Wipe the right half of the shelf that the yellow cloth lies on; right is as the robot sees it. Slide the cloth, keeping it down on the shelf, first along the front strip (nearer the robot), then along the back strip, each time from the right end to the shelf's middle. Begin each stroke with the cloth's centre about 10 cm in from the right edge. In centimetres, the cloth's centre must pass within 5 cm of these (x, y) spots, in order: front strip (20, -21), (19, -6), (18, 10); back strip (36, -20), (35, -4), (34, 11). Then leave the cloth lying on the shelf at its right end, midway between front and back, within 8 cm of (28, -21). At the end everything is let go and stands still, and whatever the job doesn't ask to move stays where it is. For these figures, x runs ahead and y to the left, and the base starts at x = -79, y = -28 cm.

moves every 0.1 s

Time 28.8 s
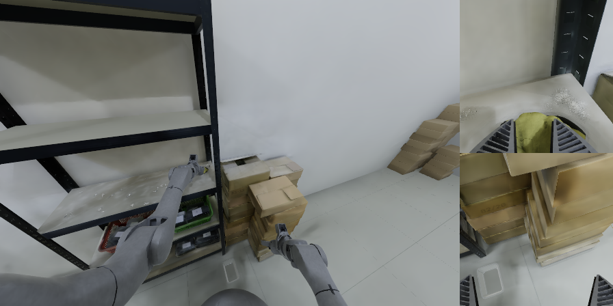C532 R565716346500587549600501499119e555608229 L447653442498557582600500502036e440591289 E500533

L491509499
L486509498
L482509498
L480509497
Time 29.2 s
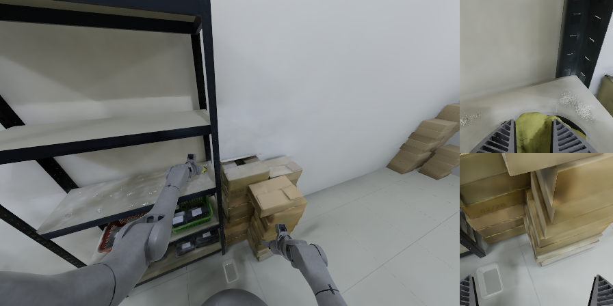C532 R565716346500587549600501499119e555608229 L443653443499557582600500501036e437590290 E500533

L486509497
L486510494
L485509492
L482510490
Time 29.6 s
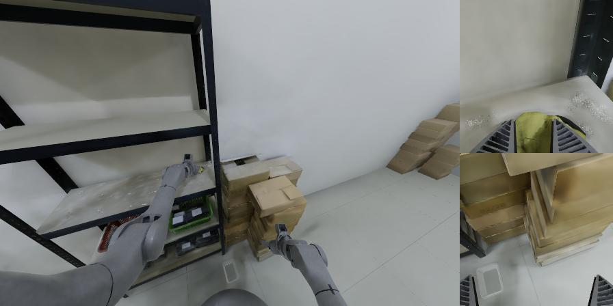C532 R565716346500587549600501499119e555608229 L438653443499557582600500502036e435590289 E500533

L483510489
L482510489
L482510489
L483510489
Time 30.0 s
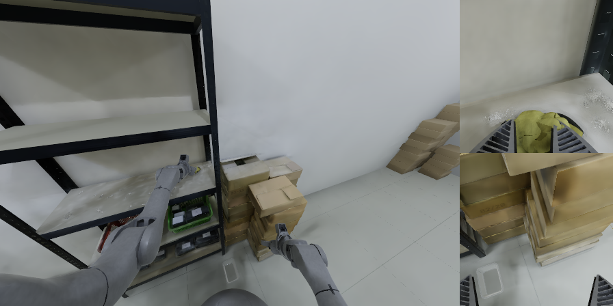C532 R565716346500587549600501499119e555608229 L432653441499557582600500502036e432591287 E500533

L483510489
L487510490
L486510490
L485510490
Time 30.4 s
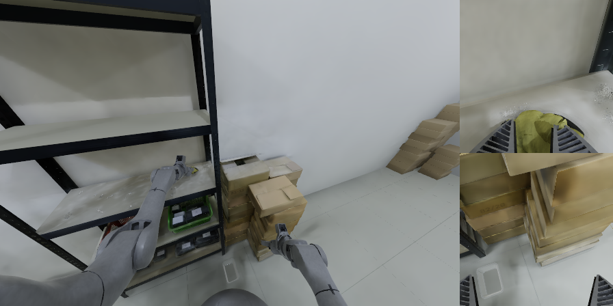C532 R565716346500587549600501499119e555608229 L428653439499557582600500502036e430591285 E500533

L483510489
L483510489
L483510489
L482510489
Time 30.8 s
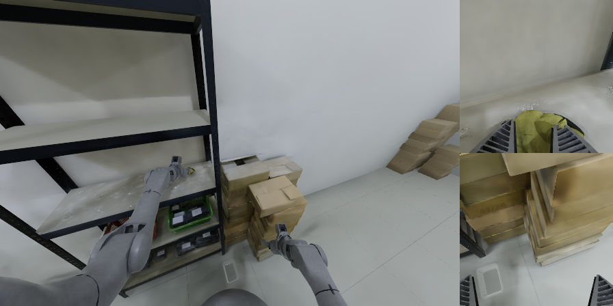C532 R565716346500587549600501499119e555608229 L422653437499557582600500502036e427591283 E500533

L482510489
L483510489
L487510490
L487510490
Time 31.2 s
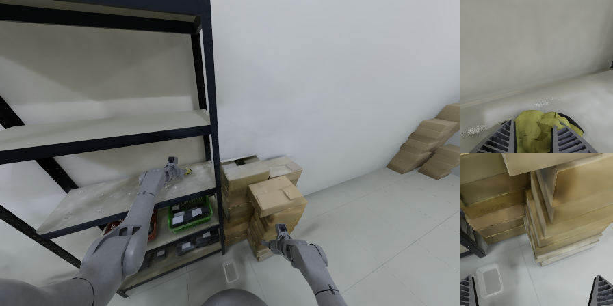C532 R565716346500587549600501499119e555608229 L417653435499557582600500502036e425591282 E500533

L485510490
L482510489
L482510489
L482510489
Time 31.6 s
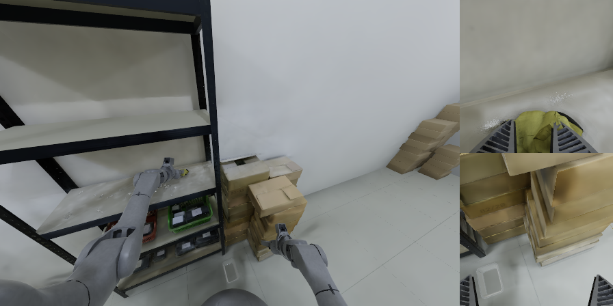C532 R565716346500587549600501499119e555608229 L412653433499557582600500502036e422591280 E500533

L482510489
L482510489
L482510489
L486510490
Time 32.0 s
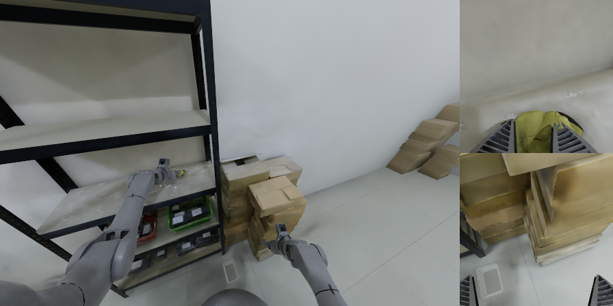C532 R565716346500587549600501499119e555608229 L407653431499557582600500502036e419591279 E500533

L486510490
L485510490
L482510489
L483510489
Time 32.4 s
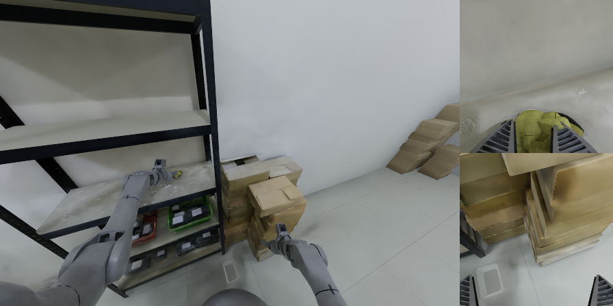C532 R565716346500587549600501499119e555608229 L403653430499557582600500502036e417590277 E500533

L483510489
L483510489
L482510489
L482510489
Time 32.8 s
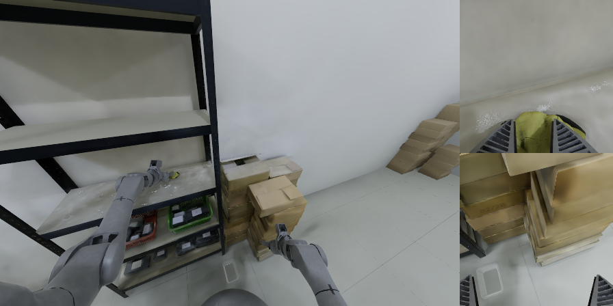C532 R565716346500587549600501499119e555608229 L396653427499557582600500502036e415589276 E500533

L486509490
L486510490
L485510490
L483510489
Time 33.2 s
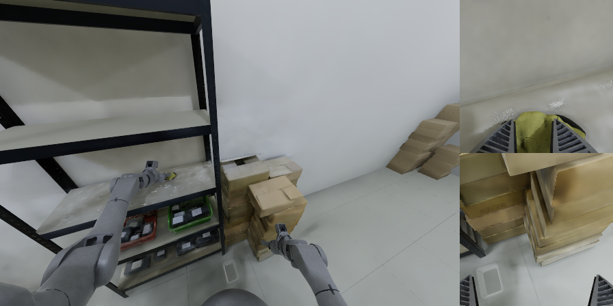C532 R565716346500587549600501499119e555608229 L392653426499557582600500502036e413589275 E500533

L482509489
L482509489
L482510489
L483510489
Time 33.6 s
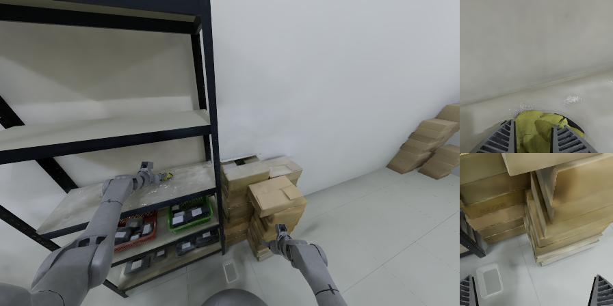C532 R565716346500587549600501499119e555608229 L386653424499557582600500501036e410587273 E500533

L483509489
L487509491
L486509491
L485509490
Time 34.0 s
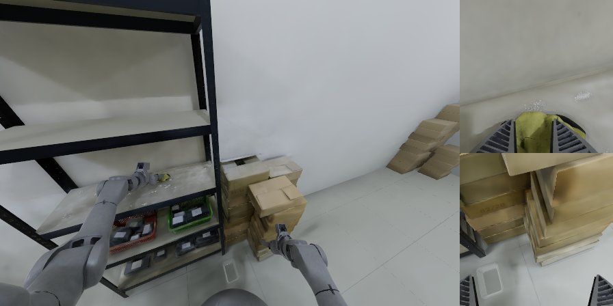C532 R565716346500587549600501499119e555608229 L382653422499557582600500501036e408586273 E500533

L482509489
L482509489
L482509489
L482509489
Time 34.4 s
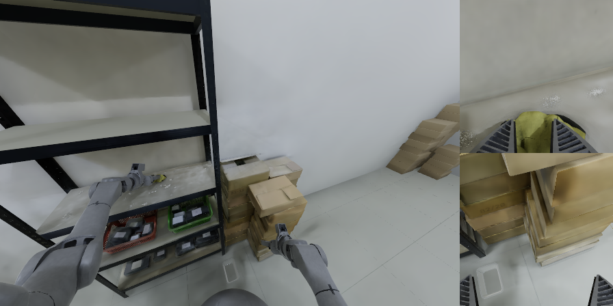C532 R565716346500587549600501499119e555608229 L376653420499557582600500501036e406585272 E500533

L483509490
L482509490
L486509491
L493509487
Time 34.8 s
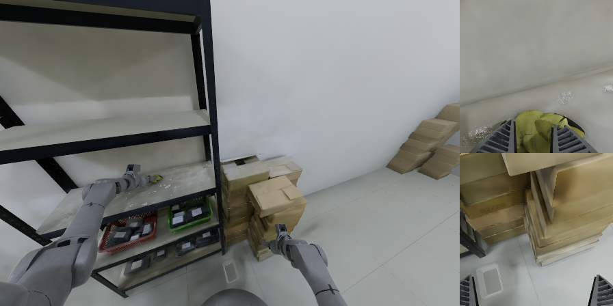C532 R565716346500587548600501499119e555608229 L371653418499557582600500501036e404583271 E500533

L500509483
L504510480
L506511480
L510511487
